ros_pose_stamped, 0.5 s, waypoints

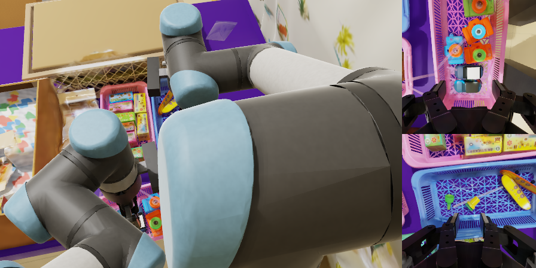R 513 -18 95, 0 0 -100, 100 -2 0, 32. L 286 117 97, 0 0 -100, -98 -18 0, 69. Camera -2 -3 806, 54 -5 -84, -10 -99 0
right_pose: {position: {x: 0.5133, y: -0.0183, z: 0.0953}, orientation: {x: 0.714, y: 0.700, z: -0.001, w: 0.002}}
right_gripper: {position: 0.0324}
left_pose: {position: {x: 0.2855, y: 0.1169, z: 0.0970}, orientation: {x: 0.769, y: -0.639, z: 0.001, w: 0.000}}
left_gripper: {position: 0.0685}

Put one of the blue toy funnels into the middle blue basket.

right_pose: {position: {x: 0.5340, y: -0.2184, z: 0.0900}, orientation: {x: 0.505, y: 0.856, z: -0.014, w: 0.112}}
